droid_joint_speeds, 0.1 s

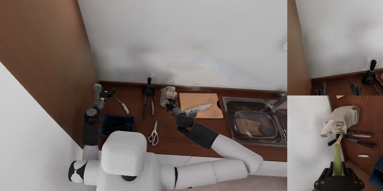R joints -32 108 30 -131 -133 -37 -3, 473 -197 309, 80 27 -54, -60 27 -75, 24. L joints -10 9 -1 -116 -9 50 -6, 574 218 280, 96 -14 -24, -15 -99 1, 70. Camera -134 -42 1257, 56 0 -83, 5 -100 3

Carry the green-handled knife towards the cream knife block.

[-0.24, 0.11, -0.06, 0.09, -0.09, 0.19, 0.26, 1.00, 0.00, 0.00, 0.00, 0.00, 0.00, 0.00, 0.00, 0.00]
